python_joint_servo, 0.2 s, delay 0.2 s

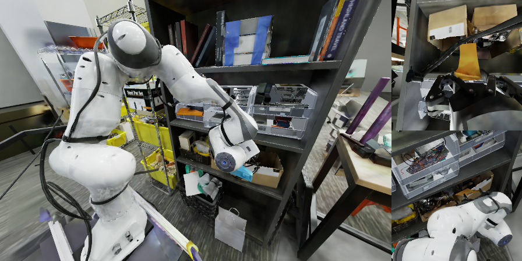R joints 15 28 -52 -135 133 123 -142, 558 -297 351, 90 -1 -44, 1 100 0, 78. Camera -49 -402 790, 71 52 -47, 56 -83 -6
arm.servo_j([0.268, 0.486, -0.907, -2.357, 2.330, 2.141, -2.476])
arm.gripper.move(0.078)

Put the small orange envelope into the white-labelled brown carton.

arm.servo_j([0.120, 0.639, -0.887, -2.223, 2.299, 2.013, -2.414])
arm.gripper.move(0.039)
